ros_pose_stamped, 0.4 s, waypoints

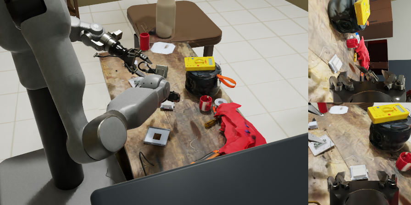R 439 -27 76, 45 58 -68, 80 -60 1, 79. L 406 83 155, 54 -78 -31, 12 -29 95, 84. Camera -45 -995 908, 32 72 -62, 92 -40 0
right_pose: {position: {x: 0.4389, y: -0.0266, z: 0.0755}, orientation: {x: -0.820, y: -0.413, z: -0.358, w: 0.172}}
right_gripper: {position: 0.0786}
left_pose: {position: {x: 0.4062, y: 0.0827, z: 0.1546}, orientation: {x: 0.779, y: 0.216, z: 0.196, w: 0.555}}
left_gripper: {position: 0.0839}

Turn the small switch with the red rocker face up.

right_pose: {position: {x: 0.4405, y: -0.0240, z: 0.0509}, orientation: {x: -0.798, y: -0.466, z: -0.330, w: 0.192}}
left_pose: {position: {x: 0.4132, y: 0.0681, z: 0.1472}, orientation: {x: 0.710, y: 0.281, z: 0.128, w: 0.633}}
left_gripper: {position: 0.0788}
